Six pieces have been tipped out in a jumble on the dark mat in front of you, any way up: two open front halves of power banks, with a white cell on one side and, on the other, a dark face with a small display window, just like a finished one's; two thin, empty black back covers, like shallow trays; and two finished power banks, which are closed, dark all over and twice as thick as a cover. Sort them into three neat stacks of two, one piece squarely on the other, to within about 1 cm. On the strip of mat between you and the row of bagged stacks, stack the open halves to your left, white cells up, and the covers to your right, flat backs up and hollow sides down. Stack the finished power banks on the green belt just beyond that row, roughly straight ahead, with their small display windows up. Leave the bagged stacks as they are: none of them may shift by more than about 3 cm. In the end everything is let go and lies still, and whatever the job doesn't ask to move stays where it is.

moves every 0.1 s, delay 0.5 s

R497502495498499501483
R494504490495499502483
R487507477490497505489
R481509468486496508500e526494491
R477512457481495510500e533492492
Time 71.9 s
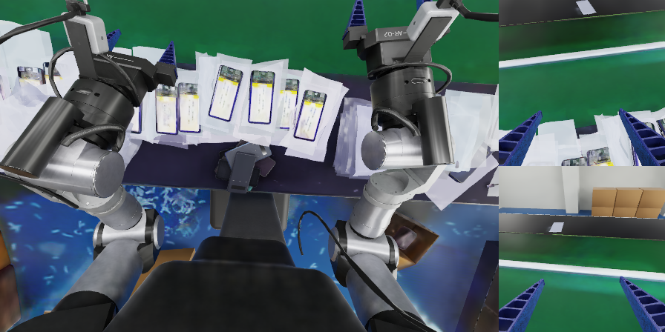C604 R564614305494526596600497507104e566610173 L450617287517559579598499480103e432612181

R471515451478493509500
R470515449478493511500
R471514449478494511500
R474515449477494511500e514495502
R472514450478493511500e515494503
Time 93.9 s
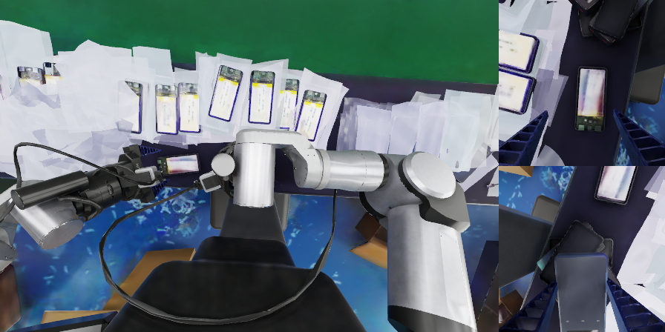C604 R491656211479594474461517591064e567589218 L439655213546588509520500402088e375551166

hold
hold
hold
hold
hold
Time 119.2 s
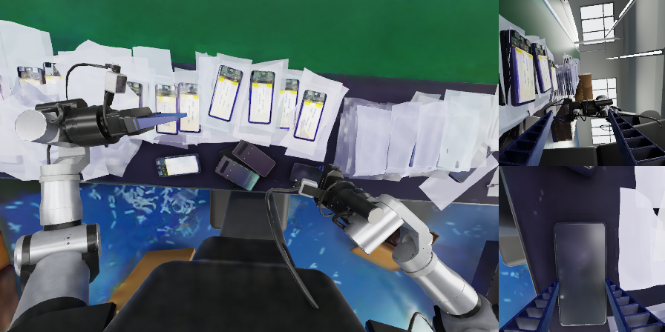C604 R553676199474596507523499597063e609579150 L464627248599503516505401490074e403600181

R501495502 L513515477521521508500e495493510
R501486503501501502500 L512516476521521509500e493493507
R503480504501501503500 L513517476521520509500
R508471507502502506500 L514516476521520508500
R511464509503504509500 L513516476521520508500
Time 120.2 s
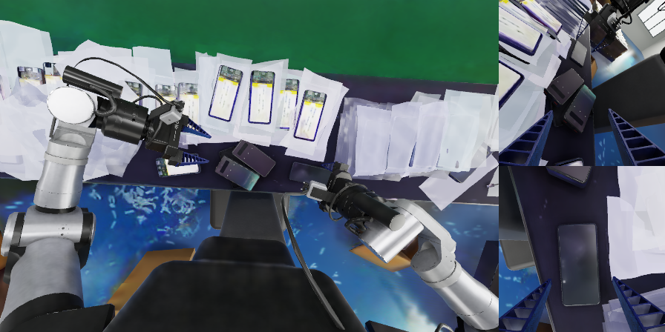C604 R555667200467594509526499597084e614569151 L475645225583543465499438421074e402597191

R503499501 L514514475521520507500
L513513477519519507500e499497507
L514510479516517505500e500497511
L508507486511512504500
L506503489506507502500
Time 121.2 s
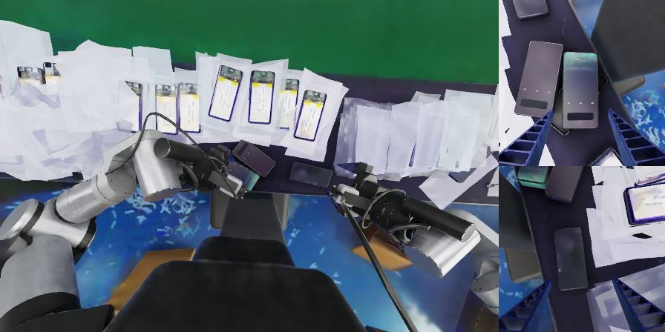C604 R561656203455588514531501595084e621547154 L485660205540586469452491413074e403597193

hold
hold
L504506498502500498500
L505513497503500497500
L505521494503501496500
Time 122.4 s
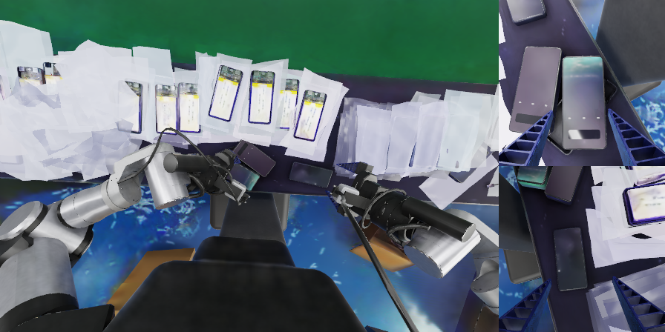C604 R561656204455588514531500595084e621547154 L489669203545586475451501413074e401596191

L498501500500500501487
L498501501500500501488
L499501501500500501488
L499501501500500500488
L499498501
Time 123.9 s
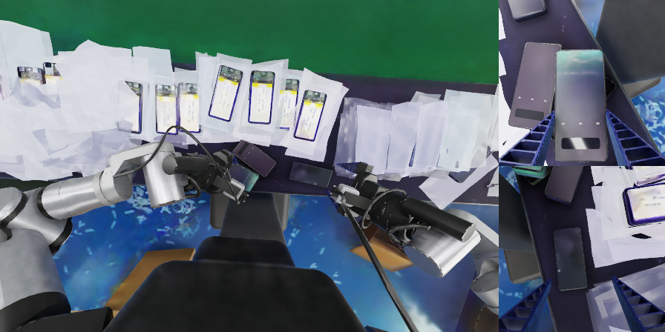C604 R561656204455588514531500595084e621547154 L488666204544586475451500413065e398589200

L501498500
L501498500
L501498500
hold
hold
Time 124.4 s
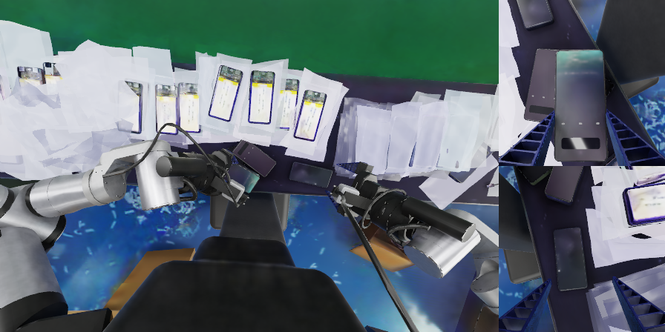C604 R561656204455588514531500595084e621547154 L488660206544586475450501413065e397587203

hold
L500496506500498500490
L500491511500496500490
L501481524501491500490
L501473533500486500490
L501468546501483499490
L500467552501481499490
L498476558502480500490
L497485562502480500490
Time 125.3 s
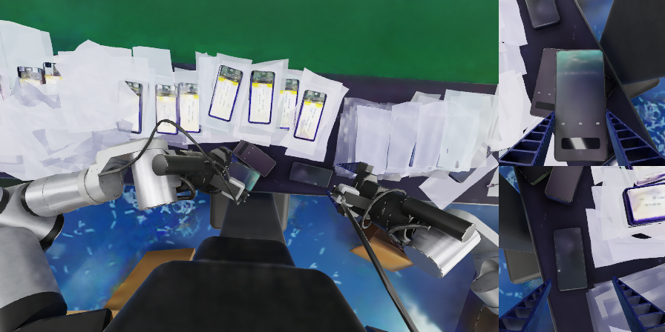C604 R561656204455588514531500595084e621547154 L488657209546586477455500411065e397586204

L497493564501479500490
L498497566501479499490
L498500567501479499490
L497500568500479499490e521509513
L497499567500479499490e524509515
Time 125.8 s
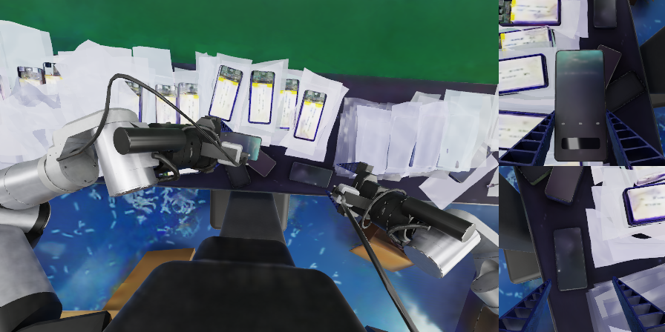C604 R561656204455588514531500595084e621547154 L488643233551586493486501401065e396580209

L496500567500478499490
L497501566501479500490
L498503564501479500490
L500514555501479499490
L500525547500479499490
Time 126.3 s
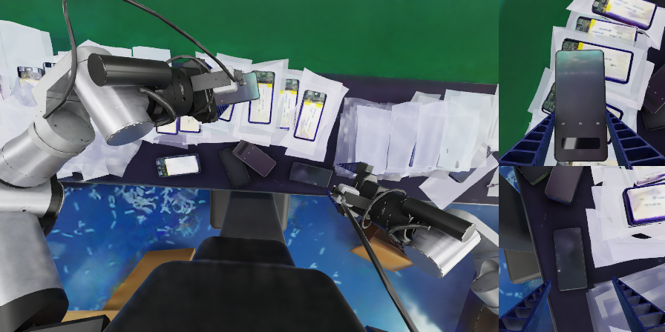C604 R561656204455588514531500595084e621547154 L486642266550585513523501403065e403582216

L502543533499480500490
L505553525500480500490
L505555514499483500490e537519495
L503551511499486500490
L501538507499491500490
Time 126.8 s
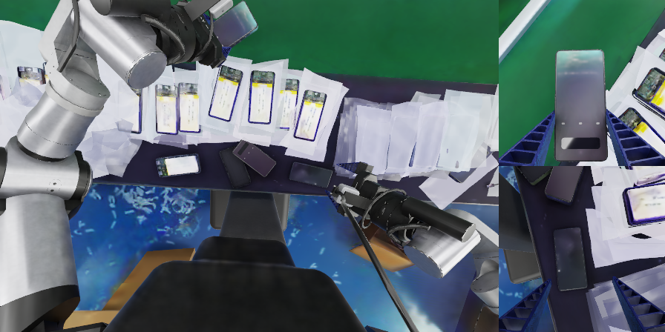C604 R561656204455588514531500595084e621547154 L485646297543585532558502419065e417584224

L499527504500495500490
L499515503
L500510499
L501504500
L502501500
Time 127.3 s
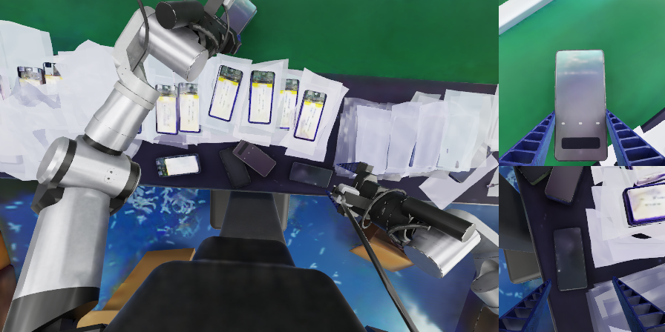C604 R561656204455588514531500595084e621547154 L487669308532584543580501439065e433591224

hold
hold
hold
hold
L501502500
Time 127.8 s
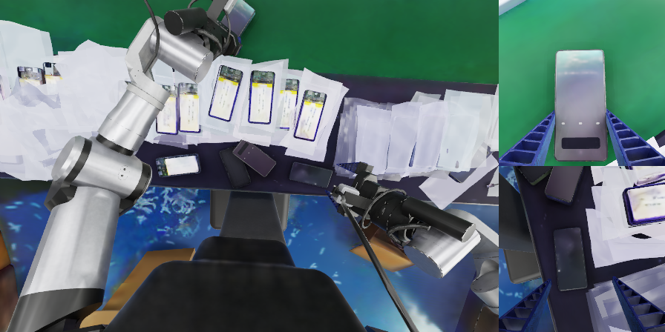C604 R561656204455588514531500595084e621547154 L486675309530584544582501442065e438591224

L501504500
L500505500
L500504500
L500503500
L500503499
L500503500
L500503500
L500503500
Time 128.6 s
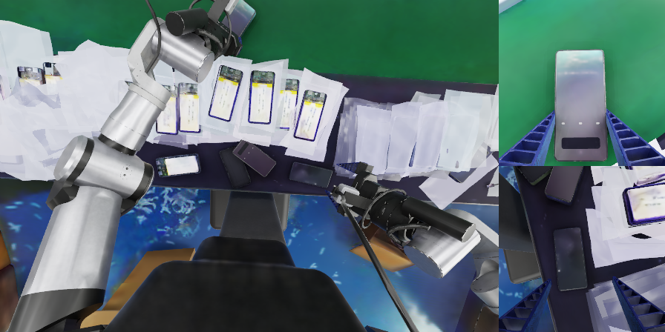C604 R561656204455588514531500595084e621547154 L487677309531584544581501442065e439591225

L500503500
L500503499
L500500500
hold
hold
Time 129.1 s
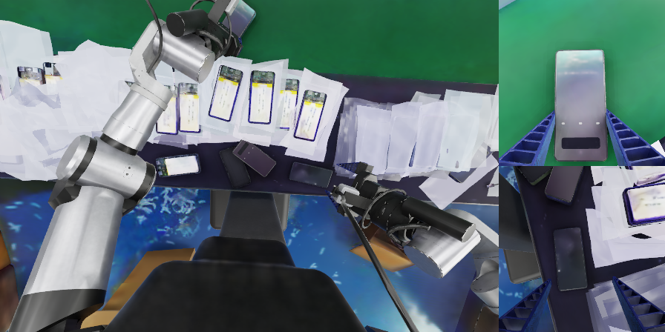C604 R561656204455588514531500595084e621547154 L487678309530584544581501442065e440591225

hold
L500500500500500500520
L500500500500500500520
L500500500500500500515
hold
hold
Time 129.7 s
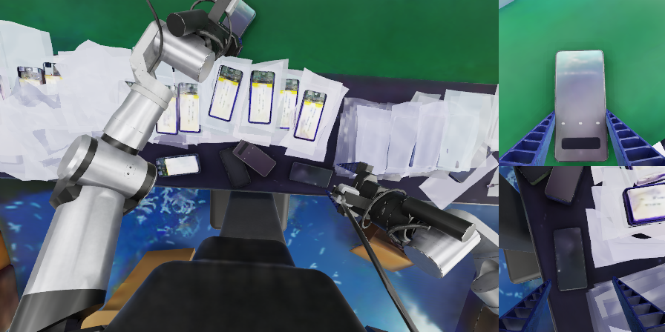C604 R561656204455588514531500595084e621547154 L487678309530584544581501442065e440591225

hold
hold
L499497500
L499494500
L498483498
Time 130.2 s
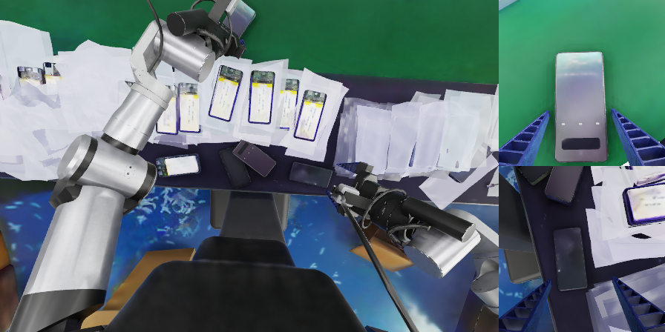C604 R561656204455588514531500595084e621547154 L487678309531584545581501442084e440591225

L497474495
L496461491
L494453486
L493448481501502500500
L493447477501503500500
L499458468501509500500
L504468461500514500500
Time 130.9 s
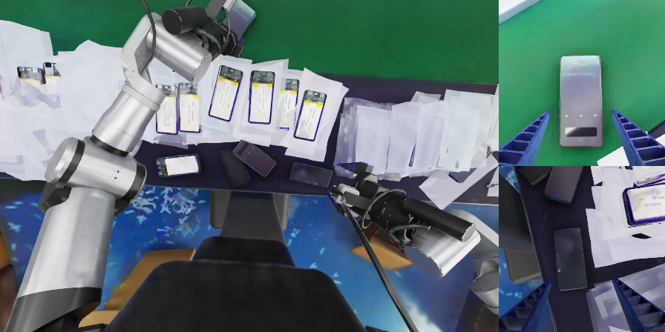C604 R561656204455588514531500595084e621547154 L486670307530585544582501442084e434591224

L510484450499521501500
L515492446499526501500
L518500440498529501500
L518501439499529502500e491503489
L517503439499529502500e495505491
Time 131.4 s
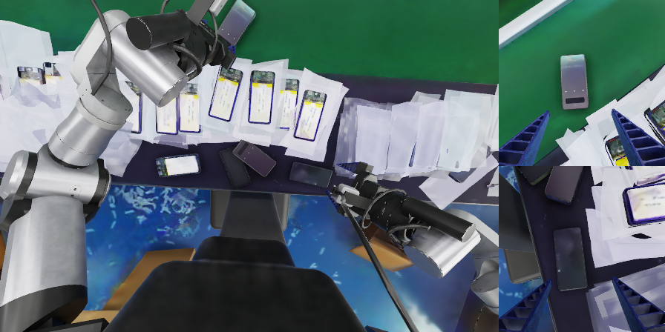C604 R561656204455588514531500595084e621547154 L483647295534585541576501436084e417589220

L519502437498530501500
L518502439498529501500
L518502439499529502500
L518505441499530502500
L519507442498530501500
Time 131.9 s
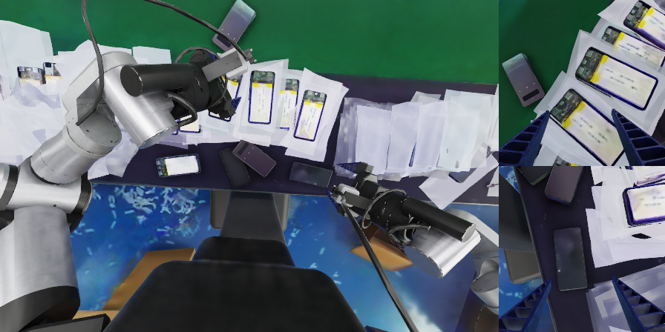C604 R561656204455588514531500595084e621547154 L492644266547586520538501407084e409589215

L515518448498529501500
L514526451498529501500
L510533461498525502500e523514499
L509534469499522502500e523512499
L504526479499514502500
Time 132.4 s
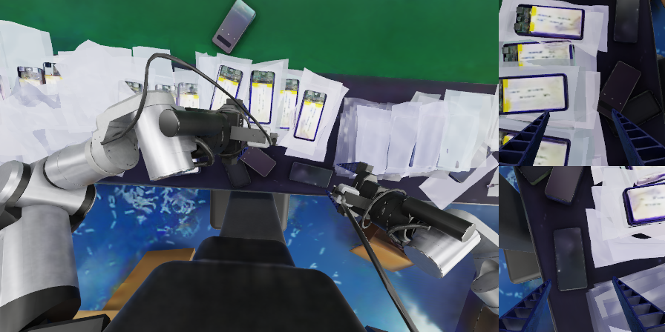C604 R561656204455588514531500595084e621547154 L502646235548587491485498401084e412590215

L503517487499509501500
L502508496500504500500
L501503499
hold
hold
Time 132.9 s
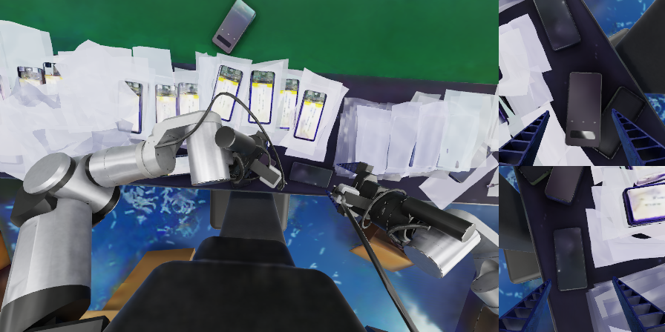C604 R561656204455588514531500595084e621547154 L508659214537588469443495418084e421595216

hold
L499507500
L499514500501500502500
L499522499
L500525498500500502500
L498524498e503499503
L499519498e501496506
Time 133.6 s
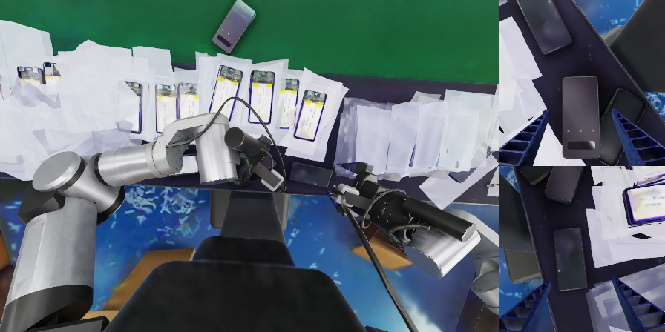C604 R561656204455588514531500595084e621547154 L509662212535588467439495421084e424596216

L497514501
L498510501
L500505500500500500468
L500502499500500500469e499497503
L500501499500500500480e499497504
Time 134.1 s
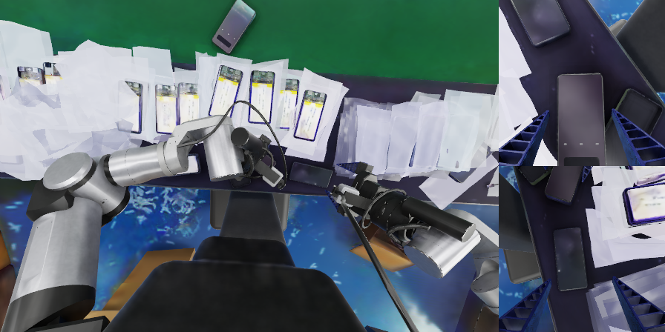C604 R561656204455588514531500595084e621547154 L509673211533589468439494421084e426597215

L500500500500500500489
L500500500500500500488
L500500500500500500488
L499499497
L499498493
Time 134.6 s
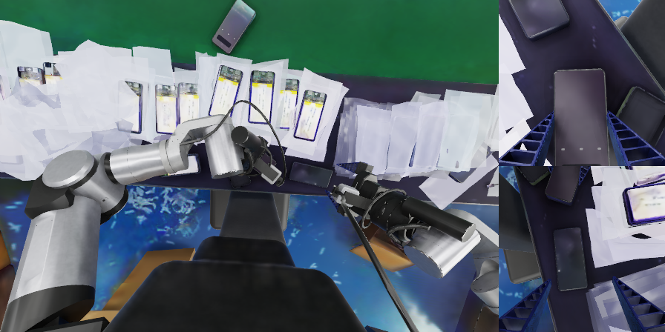C604 R561656204455588514531500595084e621547154 L508676212533589468439494421065e426596216

L499490490
L500482489
L501472494e493488511
L502465499e494485514
L501471501
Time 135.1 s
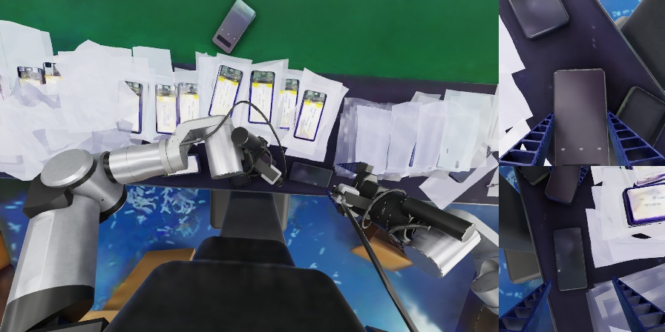C604 R561656204455588514531500595084e621547154 L508676211533589468439494421065e425596217

L501479500
L500489501
L501495501
hold
hold
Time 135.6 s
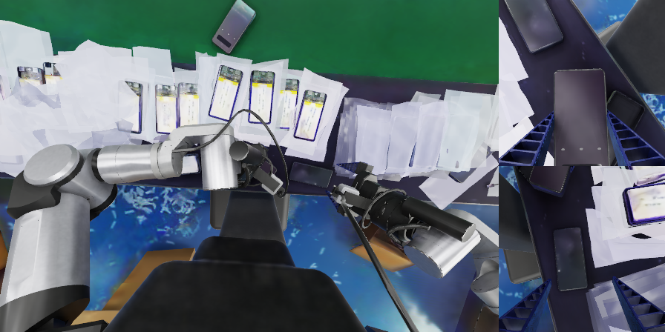C604 R561656204455588514531500595084e621547154 L508665208532589468439493421065e423592219

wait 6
L500495505500498499490
L499490509500495499490
L497479520501490499490
L496470527501487499490
L495464539502483499490
L493463544502480499490
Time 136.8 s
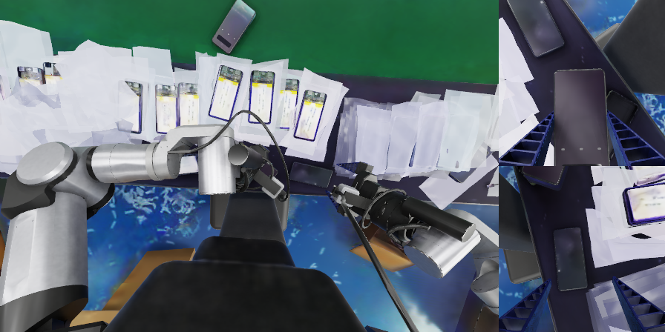C604 R561656204455588514531500595084e621547154 L508661208533589468439494421065e422591221

L491472552502479498490
L490481555502479498490
L488492560501478499490e492498497
L488497563501479498490e497501497
L486501564501478498490
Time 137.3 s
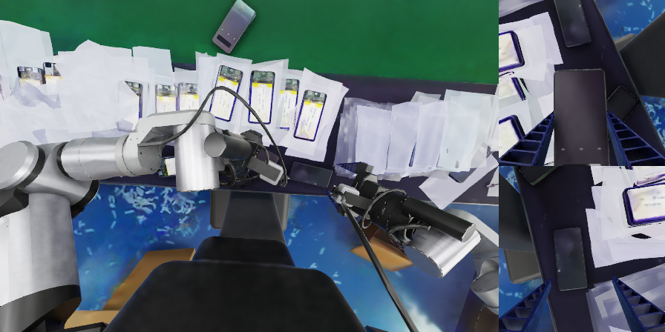C604 R561656204455588514531500595084e621547154 L506648221540589477460495409065e416586222

L486501564501478499490
L485501564501478499490
L487500565502478498490
L486501564502478499490
L486500564501479499490
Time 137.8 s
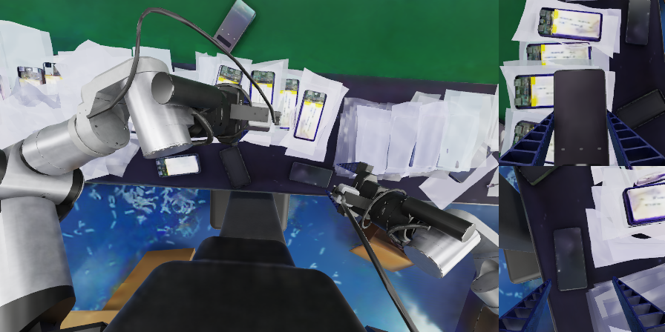C604 R561656204455588514531500595084e621547154 L500641250548588496496498400065e412582223

L488503562501479498490e522501510
L488506561501478498490e525503509
L492520549501478498490
L495530542501478499490
L500546528500480499490
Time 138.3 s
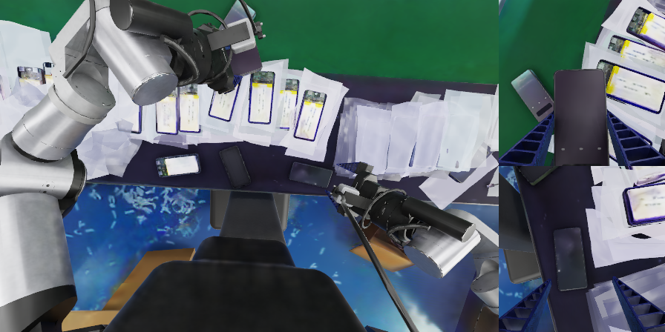C604 R561656204455588514531500595084e621547154 L493641282547586517534500406065e415581226

L503553522501481499490
L502552512500485500490
L501546508499489500490
L499531506500494500490
L498521502500497501490
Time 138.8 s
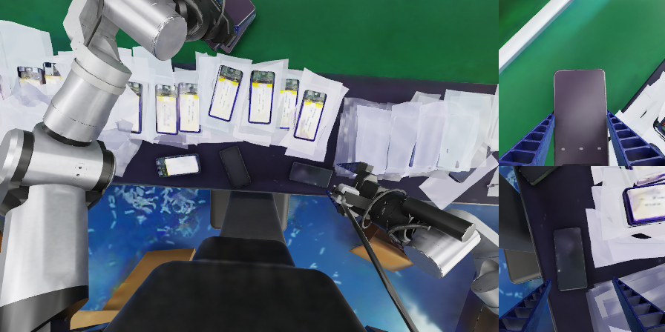C604 R561656204455588514531500595084e621547154 L489650309540584536567500426065e428583230

L497511502
L500505501
L499502502
hold
hold
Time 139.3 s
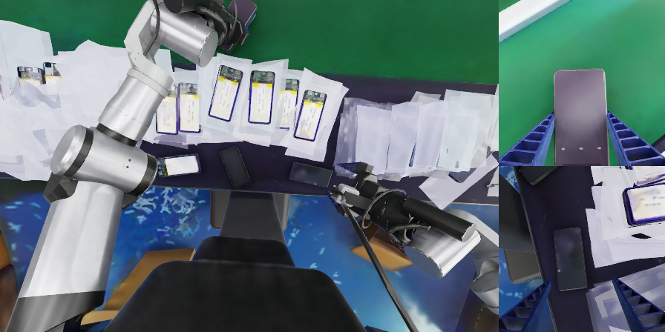C604 R561656204455588514531500595084e621547154 L491671314533584544581500441065e444586229

hold
hold
hold
hold
hold
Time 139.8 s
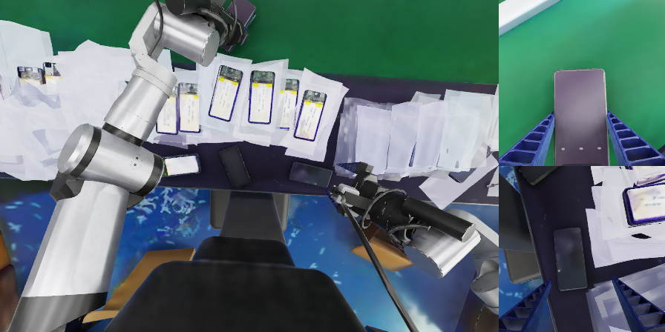C604 R561656204455588514531500595084e621547154 L491673315532584544581500441065e447585230

hold
L500500500
L500501500
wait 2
L500500499500500500520
L499500499500500500520
L498501499500500500515
L497503499
L499502499
hold
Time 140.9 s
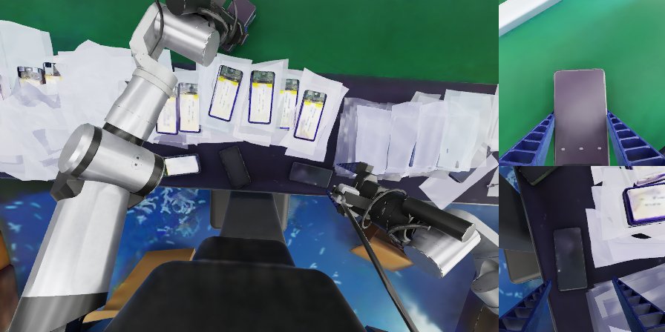C604 R561656204455588514531500595084e621547154 L491673315532584544581500441067e447585230

hold
L500496500
L500492500
L497481497
L496472494
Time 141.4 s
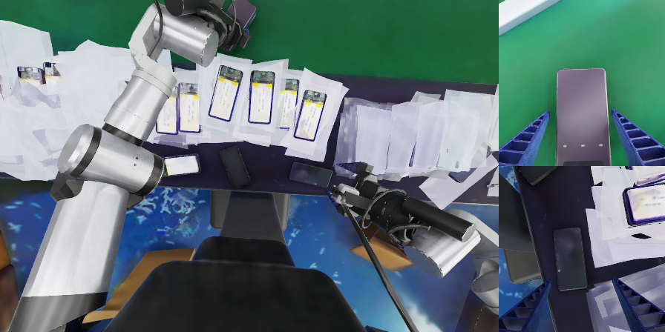C604 R561656204455588514531500595084e621547154 L490674315532584545581500441084e446586229

L494459487e458498497
L493451481e455495495
L492453470499499501500
L494457463498496500500
L496471453496492501500
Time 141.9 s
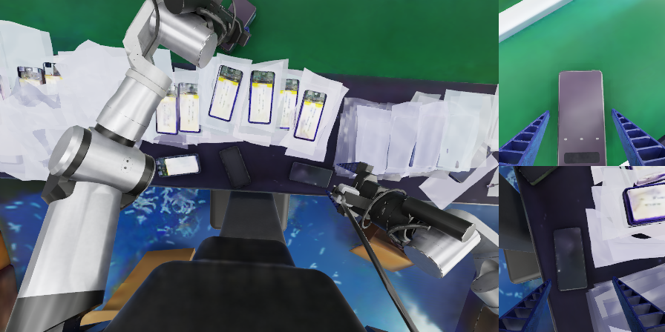C604 R561656204455588514531500595084e621547154 L490668314532584544582500442084e440586229

L497483446494488501500
L501494438492486501500
L501499435492484502500
L504502432491484502500e509522482
L504501432491484501500e512520483
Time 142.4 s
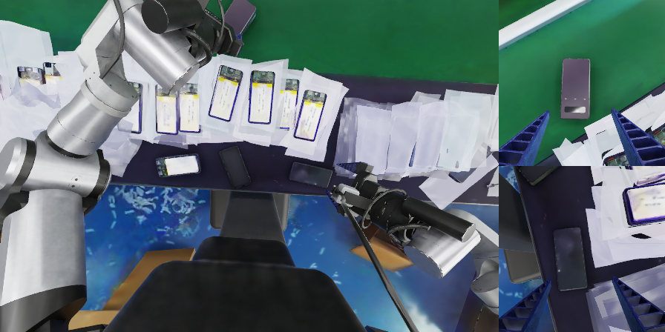C604 R561656204455588514531500595084e621547154 L485647300528586544585499448084e422586225

L503501433490483501500
L502501433490483502500
L503504435491483502500
L501507439491484503500
L498519447492485503500
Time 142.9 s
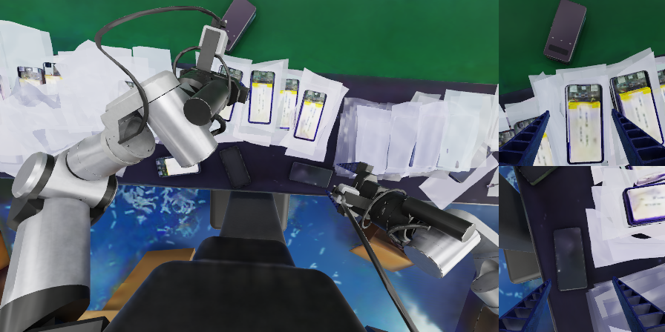C604 R561656204455588514531500595084e621547154 L484645268513592537597496476084e420592218

L498529452492484503500
L499538458490484502500e505512489
L499541468491486502500
L498531479494491502500
L499520485496494502500
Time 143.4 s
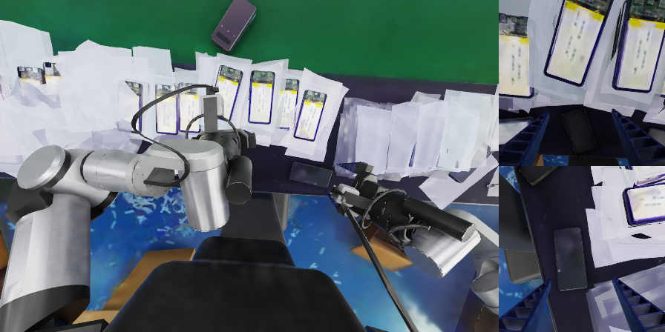C604 R561656204455588514531500595084e621547154 L486648236501598522599497511084e423593219

L500509494499497501500e501495507
L500504497e499493509
L498500502
hold
hold
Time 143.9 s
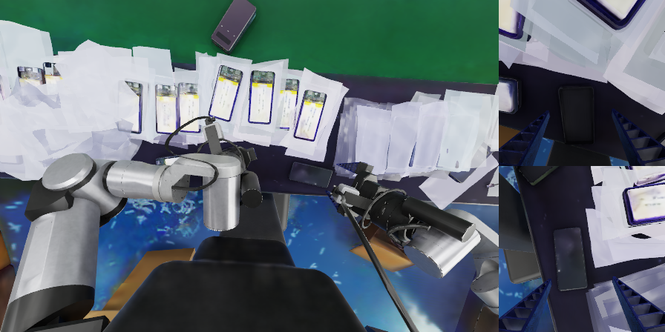C604 R561656204455588514531500595084e621547154 L485663219494599509594503533084e425597214

L499504497499500500500
L500508493
L500515486498500499500
L501520480497500497500e495499500
L500520483e497497502
L498518492501500500500
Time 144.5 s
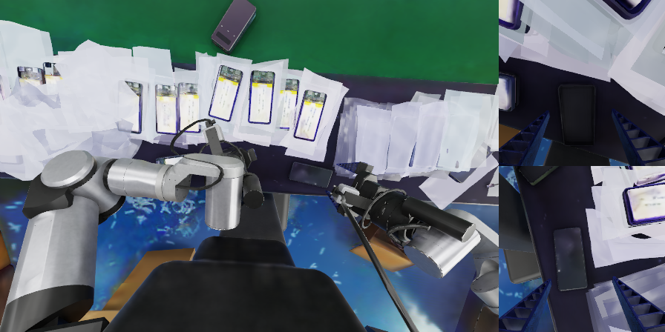C604 R561656204455588514531500595084e621547154 L485665218494599508594503535084e425596216

L500517497502500500500
L500516496502500500500
L500511499
L500507498
L500504500501500500469
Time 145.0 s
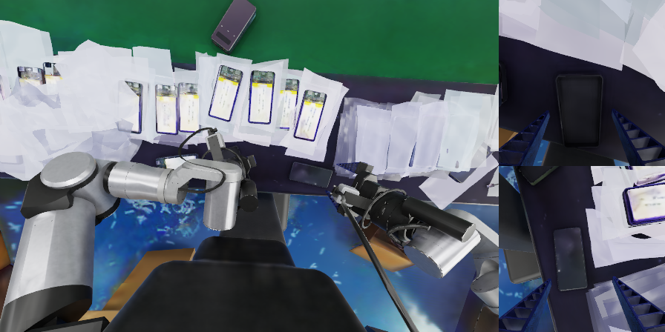C604 R561656204455588514531500595084e621547154 L486673211497600506594501535084e423597215

L500502499500500500469e501498504
L501500498500500500480e501497504
L500500500500500500491
L500500500500500500491
L500500500500500500491
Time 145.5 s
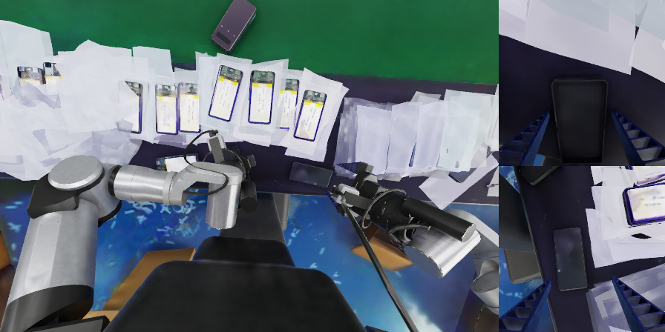C604 R561656204455588514531500595084e621547154 L486679211496600509594500535078e424598213

L500497500
L500493501499500500490
L500486502497500500490
L500480504497500500490
L501474507
L502471508
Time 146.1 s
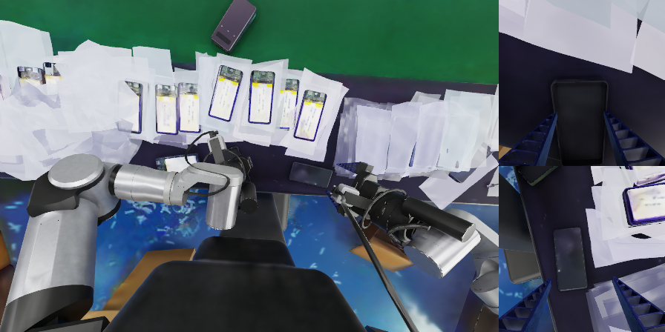C604 R561656204455588514531500595084e621547154 L486679210497600509594500535063e424597214

L502476508e502484519
L502482507e502483519
L500491505
L500498501
hold
